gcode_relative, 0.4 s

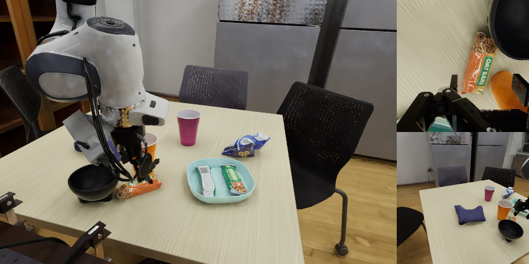R 422 -43 88, 24 11 -96, 46 86 21, 70. Camera -3 -340 435, 86 27 -43, 32 -95 4

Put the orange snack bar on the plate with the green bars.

G91 G1 X9.8 Y2.1 Z-19.6 A-0.1 B0.0 C0.2 S69.2
